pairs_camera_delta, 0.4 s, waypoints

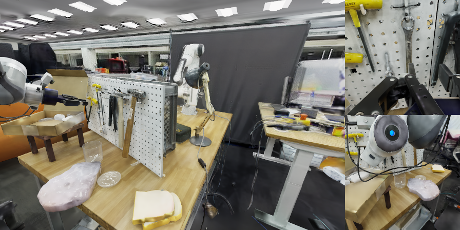R -465 -66 751, 70 11 70, 65 32 -69, 38. Camera 464, 3 -95 -30

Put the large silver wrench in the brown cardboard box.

position x=+1 y=-6 z=+23 rotation rx=-1.6 ry=-1.9 rz=-5.2 grip=-1
